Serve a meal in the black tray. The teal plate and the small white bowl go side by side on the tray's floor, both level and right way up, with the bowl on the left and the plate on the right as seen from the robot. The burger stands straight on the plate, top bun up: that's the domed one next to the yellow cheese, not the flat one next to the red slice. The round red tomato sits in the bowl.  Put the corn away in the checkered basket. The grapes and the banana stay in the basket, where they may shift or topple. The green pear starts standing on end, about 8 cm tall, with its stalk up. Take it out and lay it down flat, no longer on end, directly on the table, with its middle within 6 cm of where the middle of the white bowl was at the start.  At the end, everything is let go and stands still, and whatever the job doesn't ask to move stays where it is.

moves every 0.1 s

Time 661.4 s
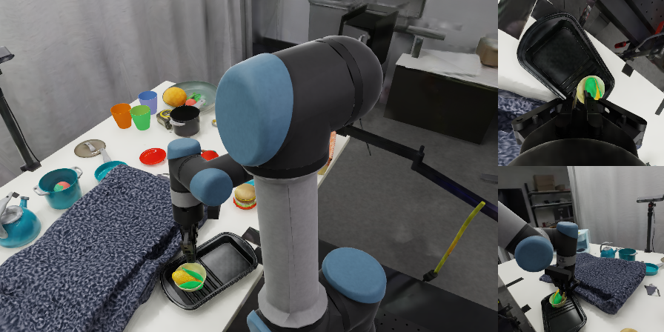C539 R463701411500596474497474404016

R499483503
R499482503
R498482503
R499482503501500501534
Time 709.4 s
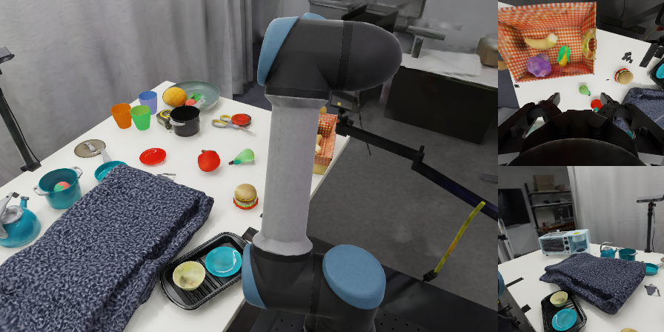C539 R522670530476597497469489405085

R368564482503477483500
R407546483502483488500
R409543476503483489500
R416540472504485489500
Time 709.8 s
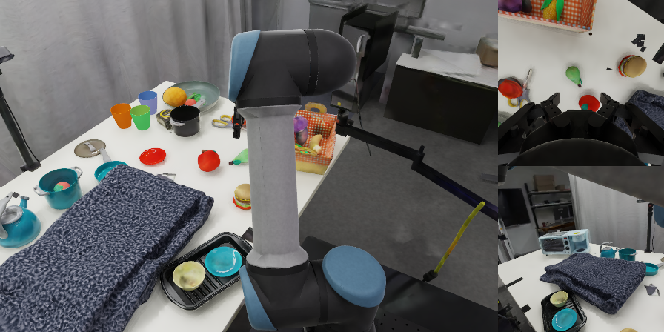C539 R485686524493600497491496401085

R412541468505485489500
R459521482503493495500
R491507494
R501502499
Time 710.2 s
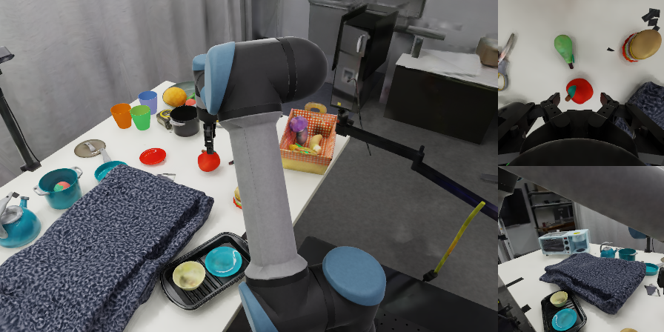C539 R469694518500600500500500400085

R501502498
R502502499
hold
hold
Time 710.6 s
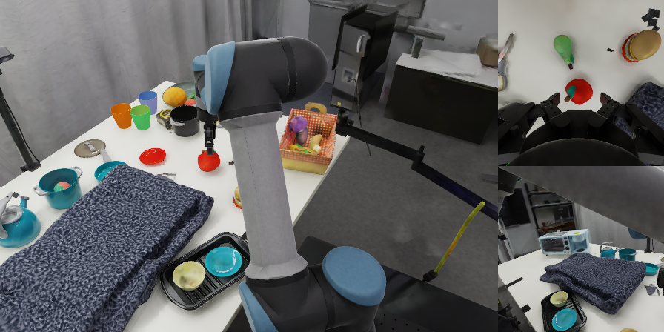C539 R469694518500600500500500400085

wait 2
R499501500500508500500
R498503501500515500500
R497504501500522500500
R496504501500521500500
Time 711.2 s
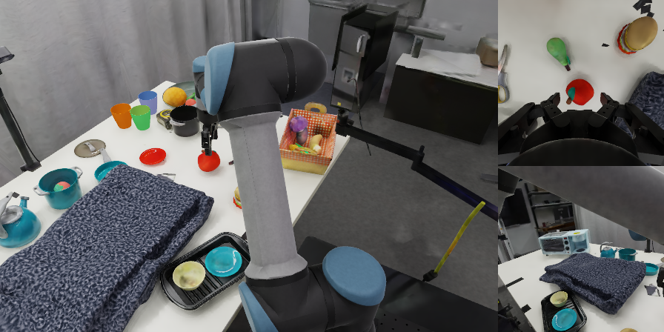C539 R469695518500600500482500402085

R495503501500522500500
R495503502500521500500
R495503502500521500500
R495503502500521500500
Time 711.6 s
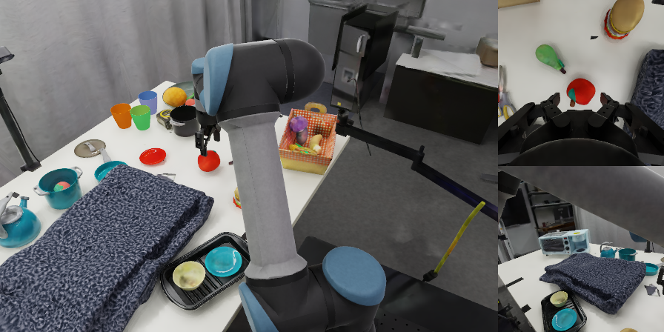C539 R468697518500600499456499410085

R495503501500521500500
R495503502501522500500
R495506501501515500500
R494509502501509500500
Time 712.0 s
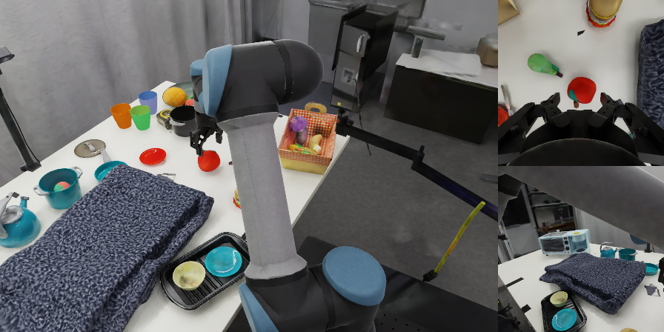C539 R467699518500600500437500422085

R495513500
R496514500
R498514500
R498515499
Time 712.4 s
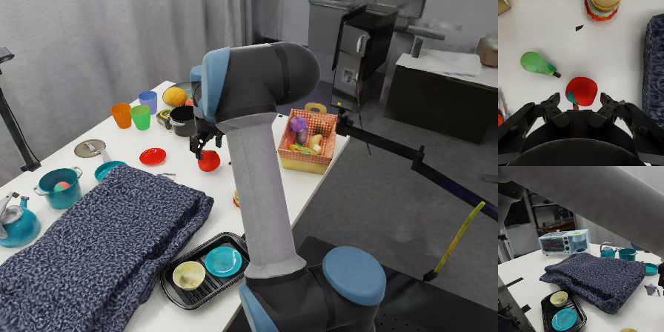C539 R466703519500600500436500423085

R498515499
R498516499
R498514499
R499514499
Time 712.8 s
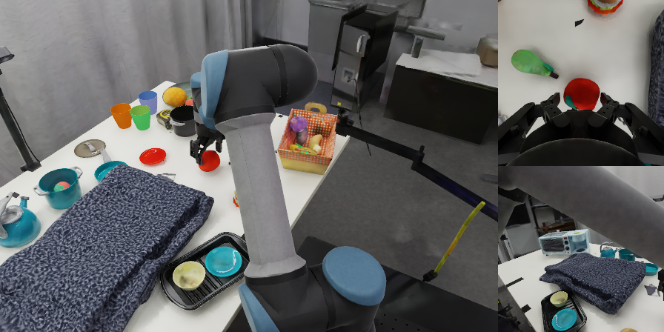C539 R466708519500600500436500423085

R499511498
R499509499
R499507499
R498508499
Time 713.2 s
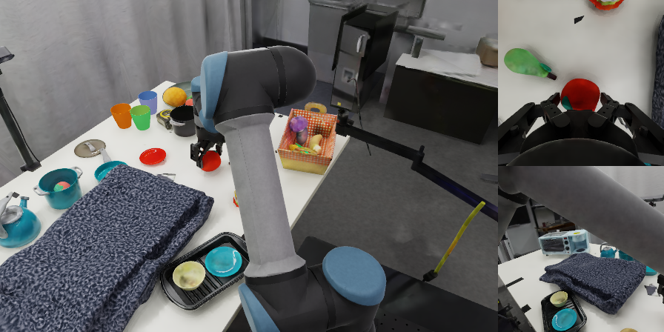C539 R466711519500600500436500423085

R498505499500500500460
R499503499500500500460
R499500499500500500460
R499500499500500500460
